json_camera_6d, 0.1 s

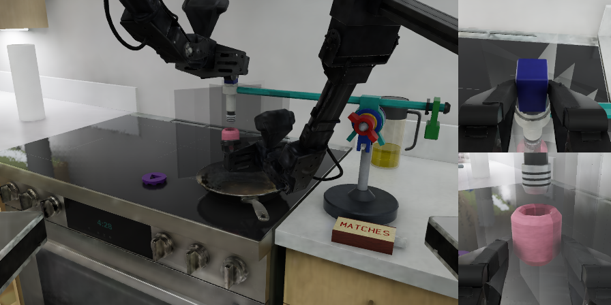R 7 -24 918, -52 -37 77, 85 -17 50, 39. L 2 -169 867, 42 -3 90, 90 14 -42, 24. Camera 397, 0 -94 -33
{"right": {"position": [0.007, -0.024, 0.918], "rotation": [0.056, -0.912, -0.407, 0.852, -0.169, 0.496], "gripper": 0.039}, "left": {"position": [0.002, -0.169, 0.867], "rotation": [0.117, -0.989, -0.089, 0.898, 0.143, -0.416], "gripper": 0.024}}

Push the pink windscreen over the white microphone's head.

{"right": {"position": [0.007, -0.028, 0.918], "rotation": [0.057, -0.910, -0.412, 0.852, -0.171, 0.496], "gripper": 0.027}, "left": {"position": [0.001, -0.171, 0.867], "rotation": [0.116, -0.989, -0.090, 0.898, 0.143, -0.416], "gripper": 0.011}}
